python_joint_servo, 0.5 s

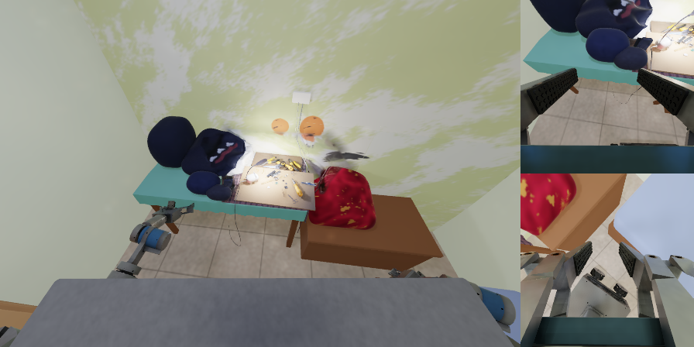R joints 71 -88 -58 -112 1 77 28, 219 -562 176, 22 -31 -93, -83 -56 0, 47. L joints -79 -90 103 -102 17 45 -19, 570 402 223, 75 1 -67, 1 -100 0, 93. Torso joints 248. Base. Camera 51 -1 1011, 69 0 -73, 0 -100 -1
right.servo_j([1.246, -1.537, -1.020, -1.953, 0.021, 1.342, 0.485])
right.gripper.move(0.047)
left.servo_j([-1.386, -1.577, 1.790, -1.778, 0.291, 0.786, -0.326])
left.gripper.move(0.093)
torso.move(0.248)
base.move(0.000, 0.000, 0.000)

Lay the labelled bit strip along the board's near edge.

right.gripper.move(0.048)
base.move(0.025, 0.006, 0.022)
